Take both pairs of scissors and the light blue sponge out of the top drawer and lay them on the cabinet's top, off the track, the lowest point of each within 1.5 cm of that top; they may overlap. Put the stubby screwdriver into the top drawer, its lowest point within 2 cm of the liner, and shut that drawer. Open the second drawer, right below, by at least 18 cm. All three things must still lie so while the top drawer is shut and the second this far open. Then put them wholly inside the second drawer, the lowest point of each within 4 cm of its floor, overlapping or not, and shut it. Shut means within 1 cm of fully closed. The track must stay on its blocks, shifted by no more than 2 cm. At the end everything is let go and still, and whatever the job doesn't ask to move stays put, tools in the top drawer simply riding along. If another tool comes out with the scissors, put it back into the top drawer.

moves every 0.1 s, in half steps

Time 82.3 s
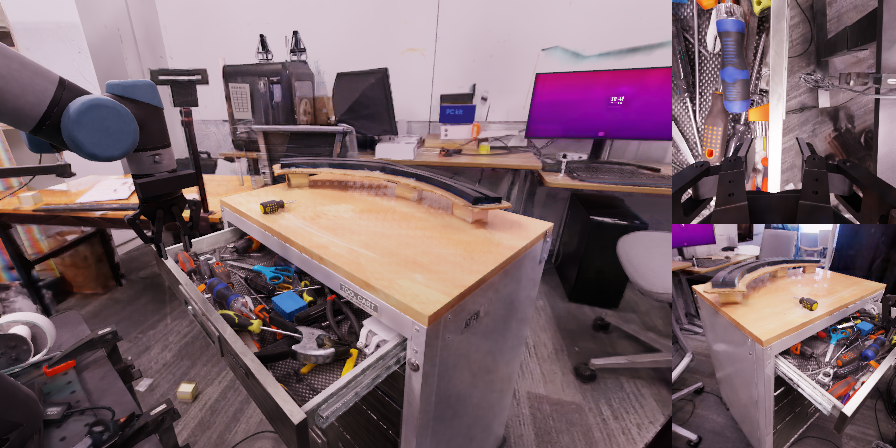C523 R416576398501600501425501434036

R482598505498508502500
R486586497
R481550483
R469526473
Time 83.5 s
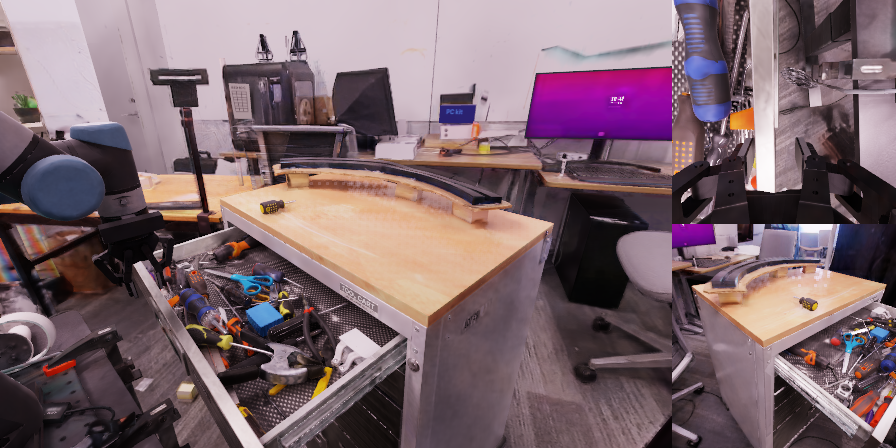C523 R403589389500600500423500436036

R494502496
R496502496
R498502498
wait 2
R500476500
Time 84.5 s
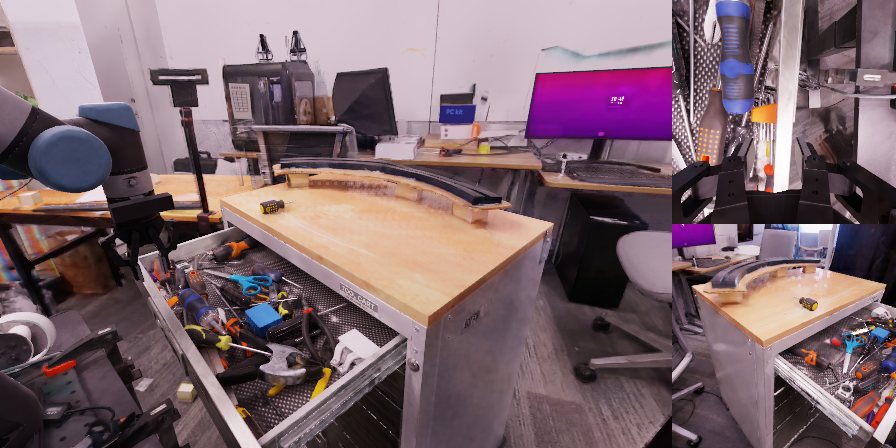C523 R408581393499600500429500430036

R617496579500456500500
R636506591500450498500
R634504589500450498500
R605502570500460498500
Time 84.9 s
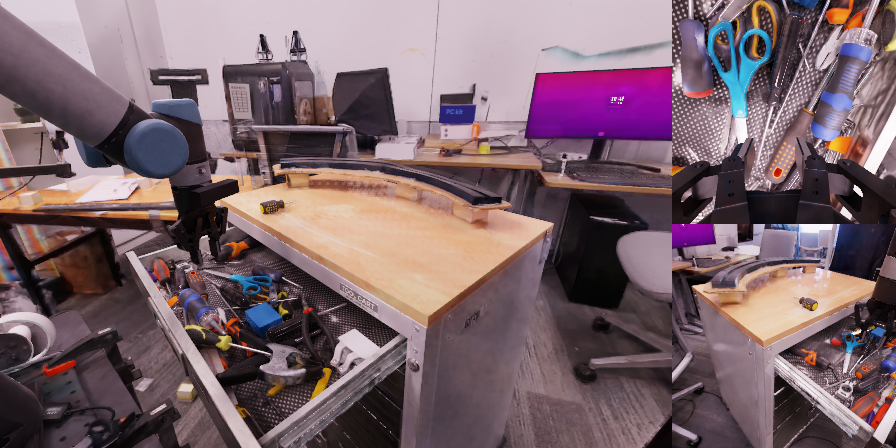C523 R430581408500600500453500412036

R578502551500470500500
R539502522500486500500
R520500511
R506498502
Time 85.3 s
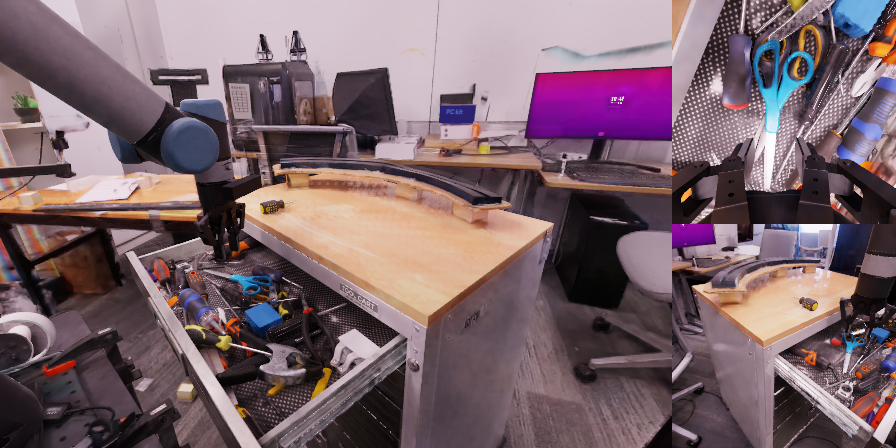C523 R437582412500600500462500408036

R504498502
R504500502
R504500502
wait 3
R506524500
R508550500
R508574500
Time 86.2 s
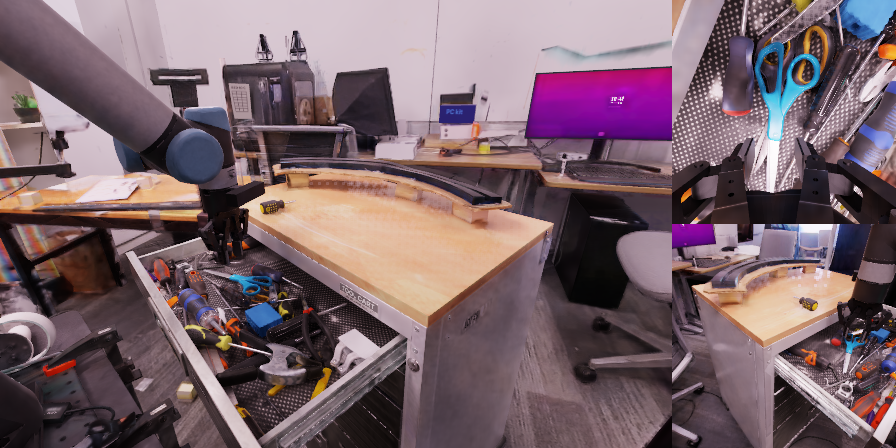C523 R438587413500600500462500408036

R504582500
R502566498
R500546496
R498520496
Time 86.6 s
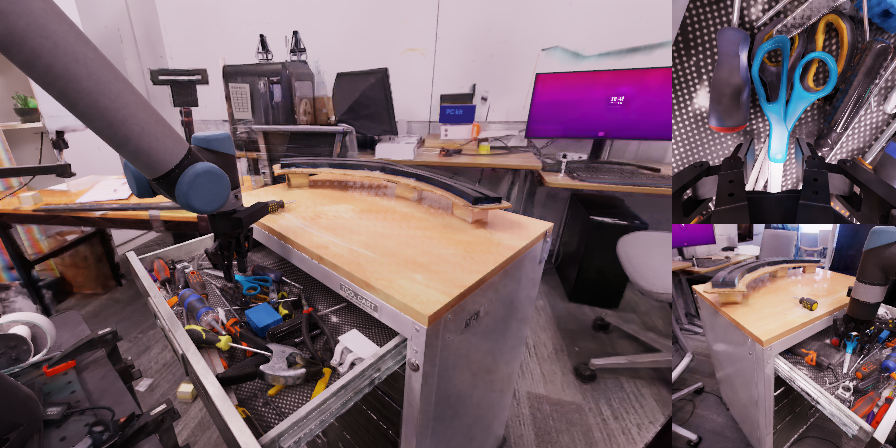C523 R439597413500600500462500408036

R496510496
R496502498
R496502498
R498502498
R498502498
R498500498500500500464
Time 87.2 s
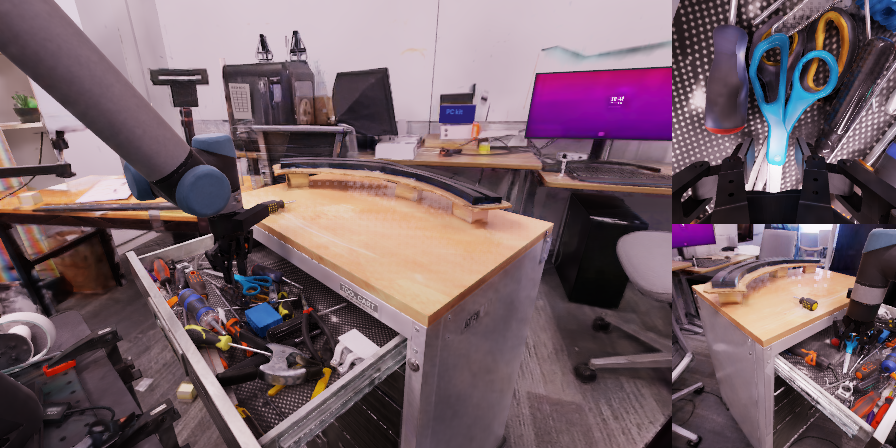C523 R439598413500600500462500408035

R498498498500500500464
R498498500500500500467
R500498500500500500482
R500480500500500500483
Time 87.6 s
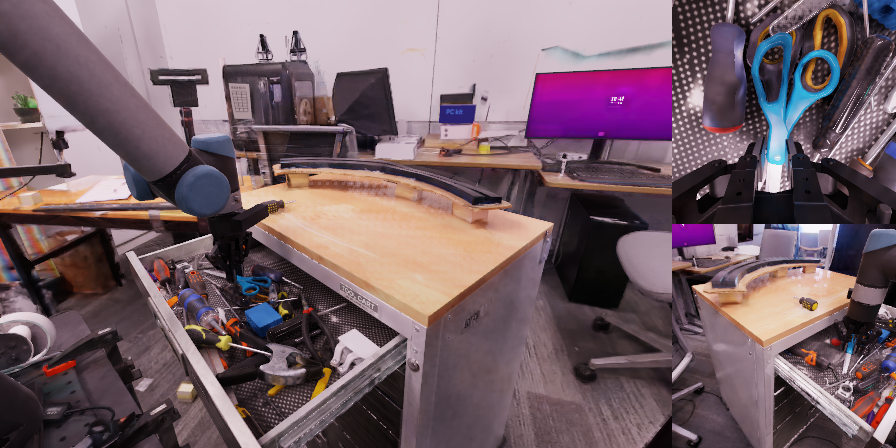C523 R439598413500600500462500408017

R502462500500500500483
R502428502
R502410502
R502412502
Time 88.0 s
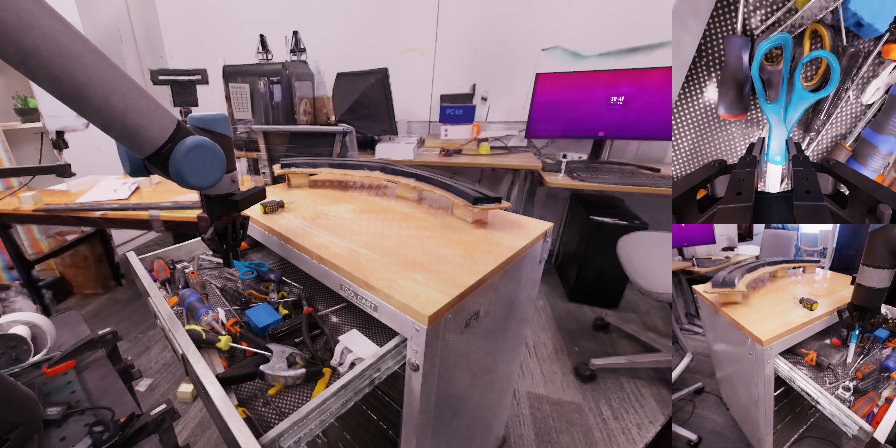C523 R438586412499600499462499408017

R502432502
R504462504
R504482504
R502494502
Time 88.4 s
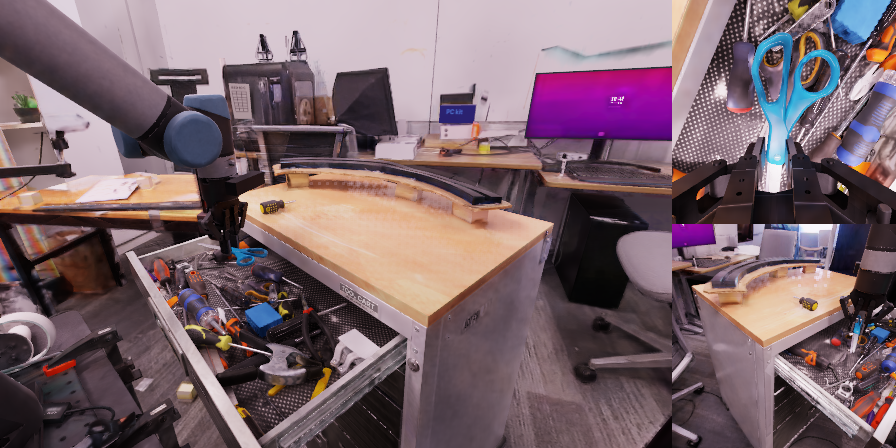C523 R439580413499600500462499408017

R502496502
R502496502
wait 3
R506476494
R513454485
R531414477
R543392472502502500490
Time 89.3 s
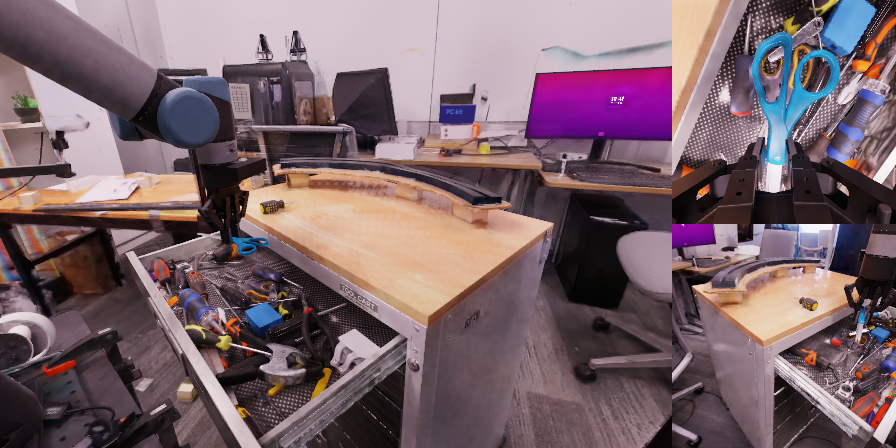C523 R442570410499600500462499408017

R574404493502510498490
R593432516502518498490
R620472549500526500490
R629490563500530502490
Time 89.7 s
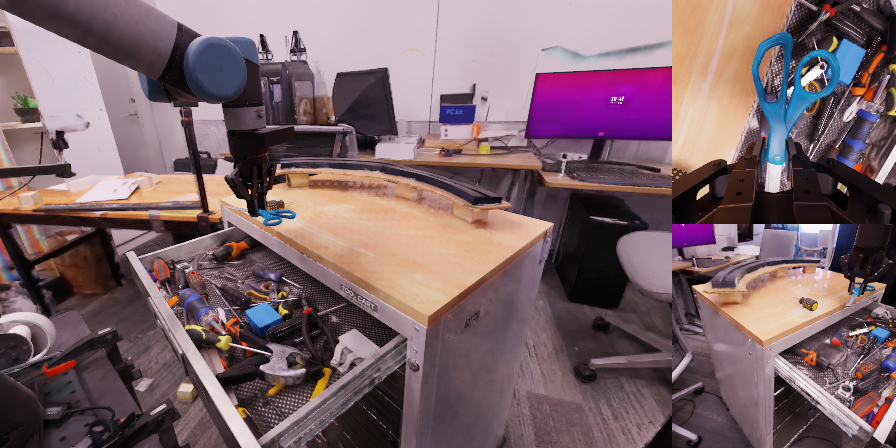C523 R456558412500600500453501412017

R637506575500532502490
R635506575500532500490
R635508573500532500490
R635510573500532500490
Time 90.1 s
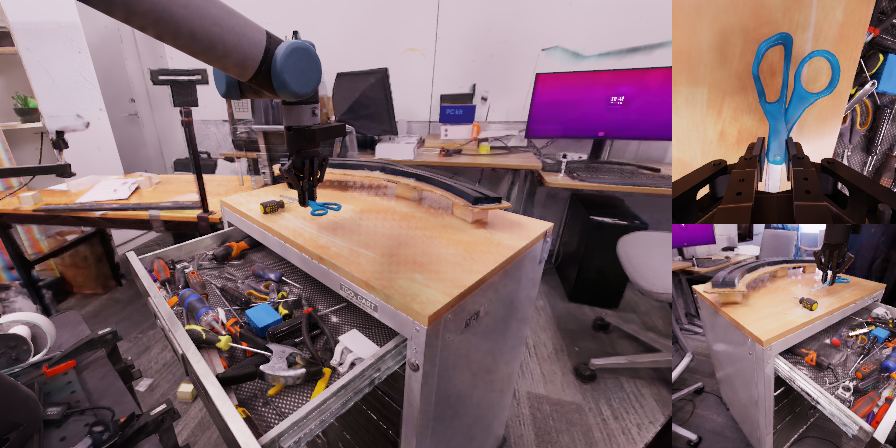C523 R485559427500600500435501424017

R625510567500528502490
R615510561500526502490
R576528539500518502490
R545546522500512500490
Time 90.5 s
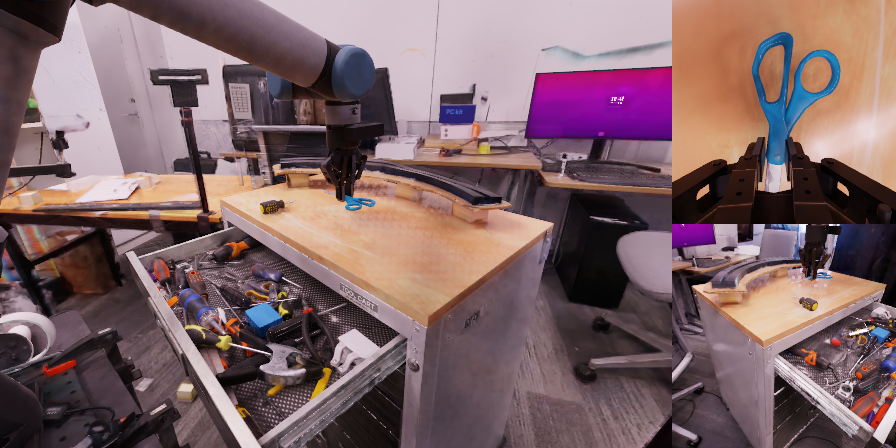C523 R503561437500600501424501434017

R512554506
R504546502
R498530498498500502517
R500520500498500502517
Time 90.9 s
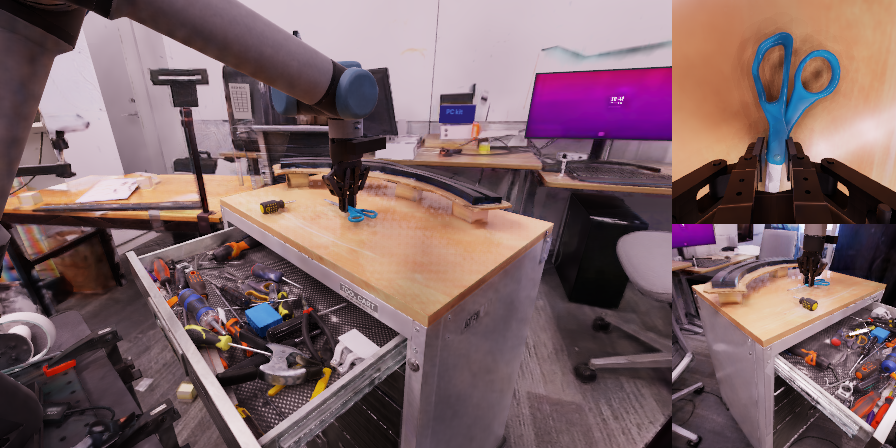C523 R504567438500600500424501435022

R500512500500500502517
R498508500500500500508
R498506498
R498504498
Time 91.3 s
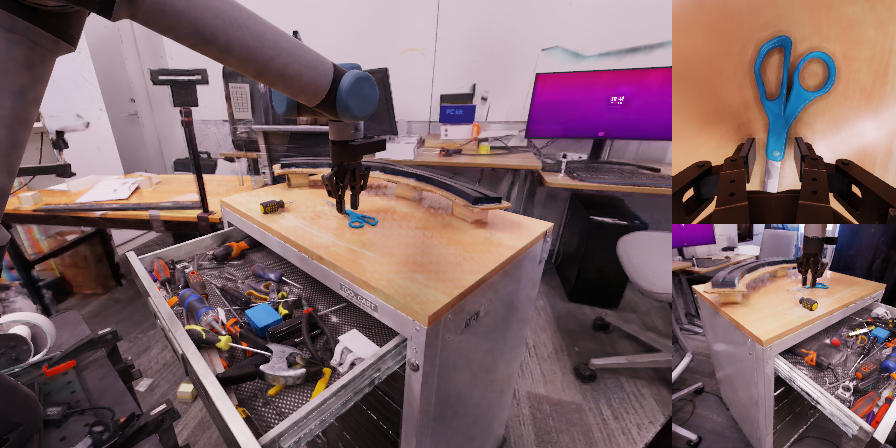C523 R504568438501600500424501435034

hold
hold
R498480500
R500458500
R484450493
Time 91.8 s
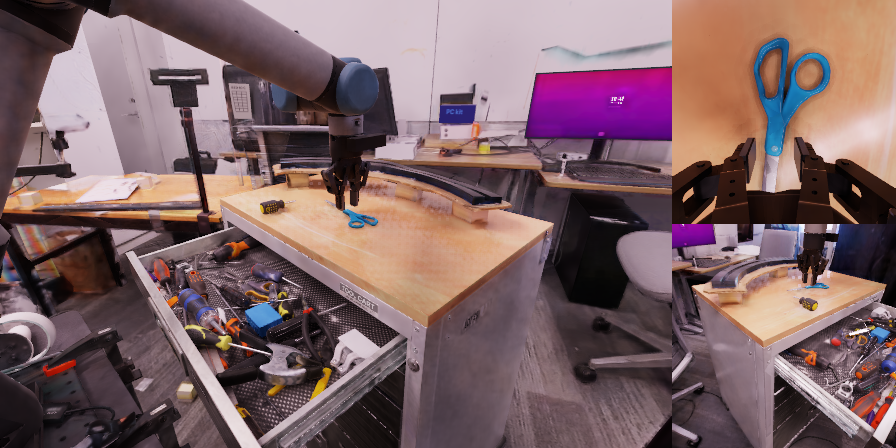C523 R504565438500600500424500435034

R467458485500498500500
R427476467500496500500
R400488454500494500500
R374498441502492500494
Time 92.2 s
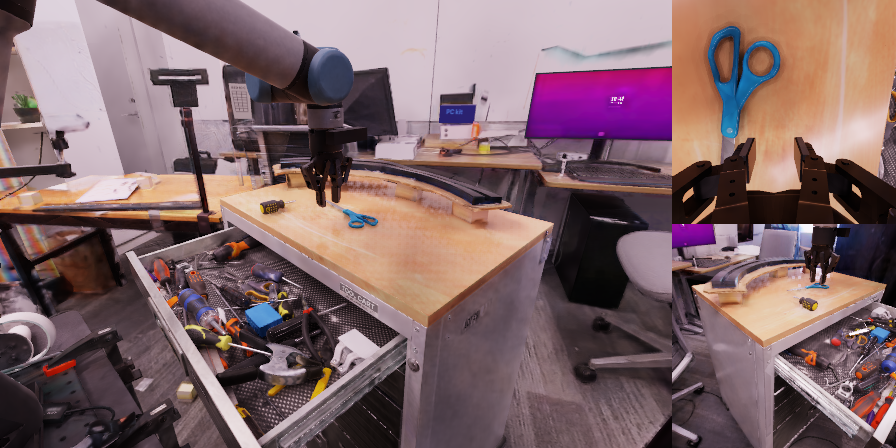C523 R490561431500600500425499434034

R369498439502492500494
R365498439502490500489
R367498439500492500494
R367498439500492500495
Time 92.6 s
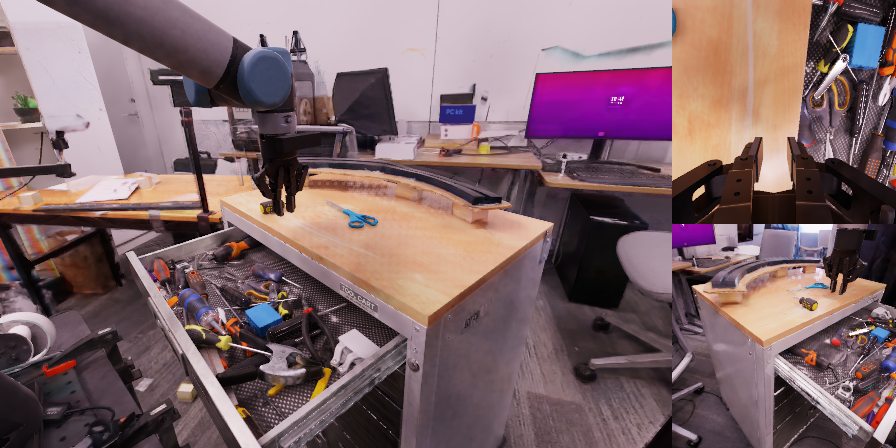C523 R469562421499600500429500430022

R367500439500492498500
R382518451500492498500
R398538462500494498500
R431574485
